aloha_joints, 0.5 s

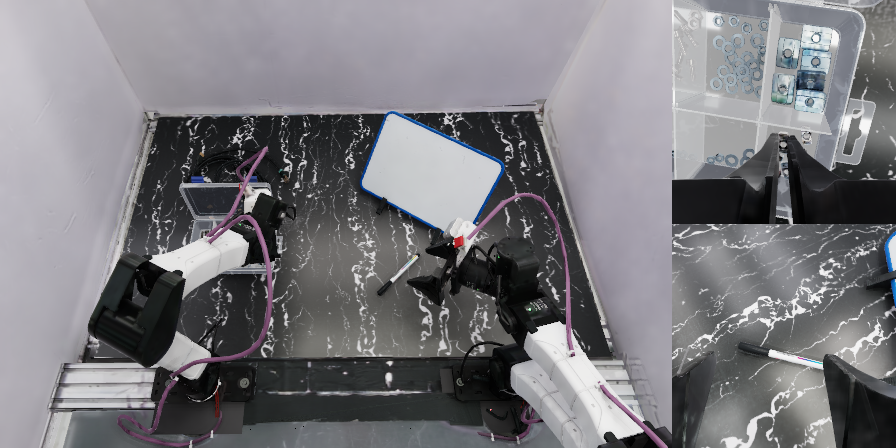R joints 14 37 16 0 -43 -12, 206 -142 137, 50 82 -27, 85 -53 -2, 77. L joints -26 86 45 -22 -23 -28, 290 210 33, 54 15 -83, 15 -99 -9, 7. Camera -182 29 957, 51 0 -86, 0 -100 -1
[-0.461, 1.503, 0.779, -0.390, -0.394, -0.485, 0.08, 0.244, 0.643, 0.275, -0.001, -0.747, -0.214, 0.88]

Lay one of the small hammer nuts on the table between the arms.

[-0.470, 1.473, 0.805, -0.447, -0.393, -0.494, 0.00, 0.244, 0.643, 0.275, -0.001, -0.747, -0.214, 0.88]
